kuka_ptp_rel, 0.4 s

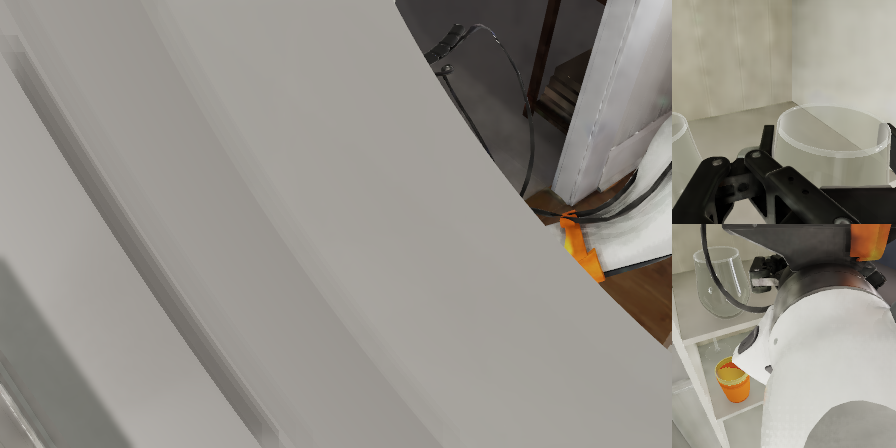R joints 40 -18 1 -121 -88 98 -76, 543 141 351, 76 -65 -7, -65 -76 0, 75. Camera 76 670 931, 39 -50 -77, -78 -62 0

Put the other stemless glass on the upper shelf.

PTP_REL {A1 -2.95, A2 1.95, A3 -3.78, A4 -0.58, A5 -3.22, A6 5.52, A7 2.77}
GRIP(35.6)
